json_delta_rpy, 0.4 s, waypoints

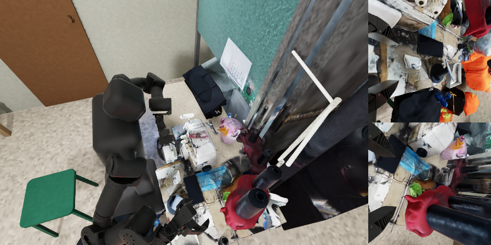R 261 -440 193, 74 31 -59, 39 -92 1, 94. L 205 -115 75, 5 -79 -61, -100 -6 -1, 74. Camera 143 -580 1079, 17 56 -81, 96 -29 0

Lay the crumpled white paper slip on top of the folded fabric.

{"left": {"position": {"x": 0.7, "y": -58.8, "z": -36.0}, "rotation": {"roll": 0.4, "pitch": 0.7, "yaw": -0.2}, "grip": 0.79}}
